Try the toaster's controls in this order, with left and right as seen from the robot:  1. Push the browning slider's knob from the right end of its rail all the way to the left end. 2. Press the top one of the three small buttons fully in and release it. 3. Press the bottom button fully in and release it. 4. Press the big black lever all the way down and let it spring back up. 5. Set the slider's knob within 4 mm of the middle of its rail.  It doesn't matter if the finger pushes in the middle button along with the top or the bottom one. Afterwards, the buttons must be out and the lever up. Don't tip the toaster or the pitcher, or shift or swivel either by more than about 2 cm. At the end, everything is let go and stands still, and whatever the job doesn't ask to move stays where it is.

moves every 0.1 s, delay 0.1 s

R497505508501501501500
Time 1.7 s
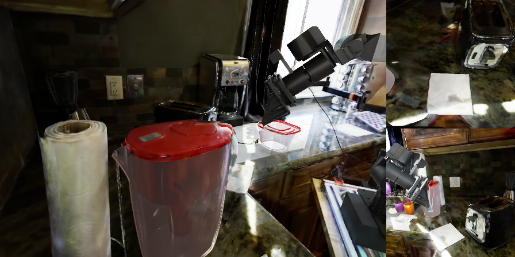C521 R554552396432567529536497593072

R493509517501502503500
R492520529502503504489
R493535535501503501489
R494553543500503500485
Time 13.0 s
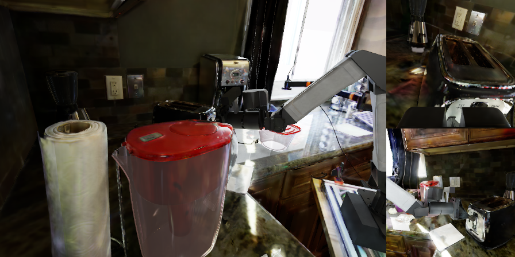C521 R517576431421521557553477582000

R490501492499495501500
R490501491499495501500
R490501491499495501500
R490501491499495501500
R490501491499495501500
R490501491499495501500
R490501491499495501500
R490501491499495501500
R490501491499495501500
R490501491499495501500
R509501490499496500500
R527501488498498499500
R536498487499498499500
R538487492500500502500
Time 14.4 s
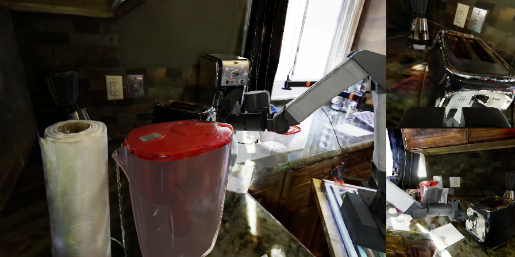C521 R522578428421525556551477583000

R526482499501501504500
R520486506501502503500
R511492507
R505493505501501502500
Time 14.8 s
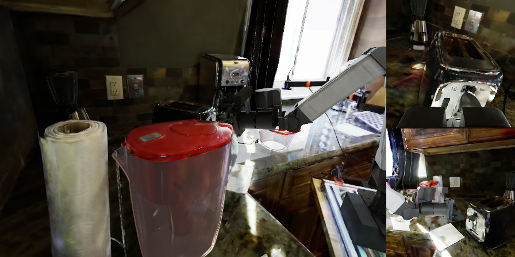C521 R526574429421522557553478582000

R498496504500500501500
R492500506
R489503506500499500500
R489508504
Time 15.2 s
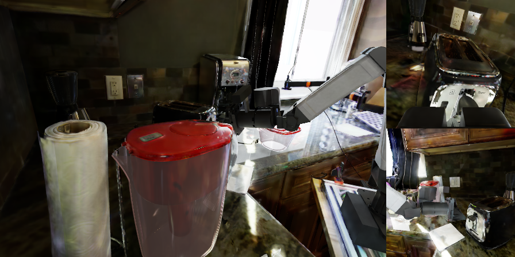C521 R525574430421522557553478582000

R494506502
R497501502
R499497502
R499496502
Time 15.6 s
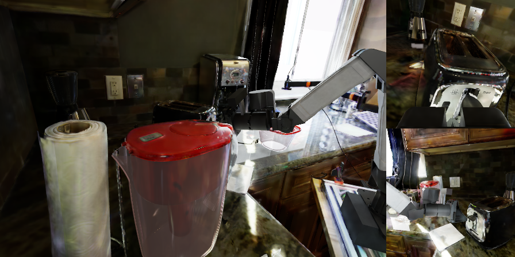C521 R523576431421523557553478582000

R500497502
R500498501
R499498500
hold
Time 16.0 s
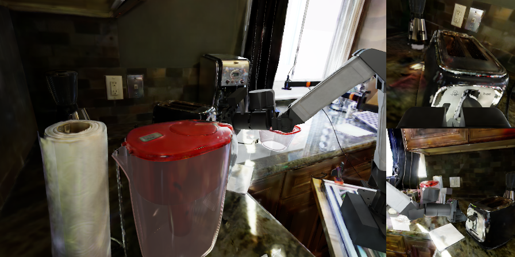C521 R523576431421523557552478582000

hold
hold
R495500501
R489500502
R486500504500499501500
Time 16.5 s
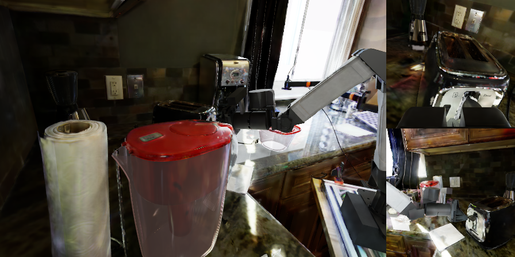C521 R522576431420522556552478582000

R487501503
R486503495500498500500
R484502488500496500500
R487502487500496500500
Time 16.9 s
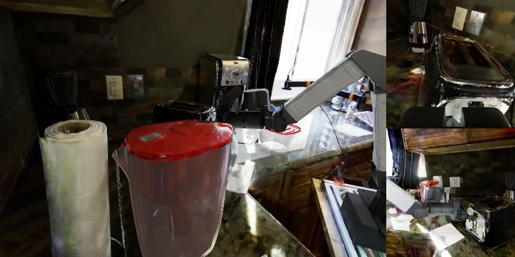C521 R518576432420521556552478582000

R489501489500496500500
R490501489500496500500
R489501488500495500500
R489501488500495500500
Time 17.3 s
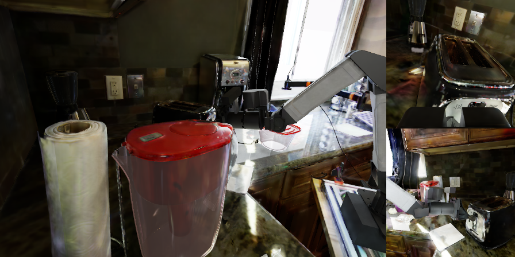C521 R518576432421521557553478582000

R489501489499495500500
R490501489499495500500
R490501489499495500500
R491501489499495500500
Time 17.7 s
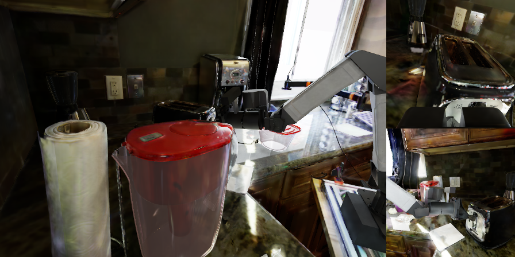C521 R517576432421521557553477582000

R492501490499495500500
R494501492499496500500
R495501493499497500500
R495501493499497500500
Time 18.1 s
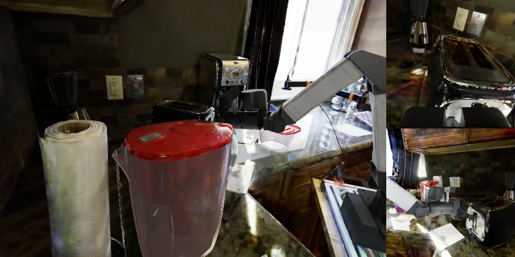C521 R516576431420521557552477582000

R495501493499497500500
R496501494499497500500
R497501495
R498502496
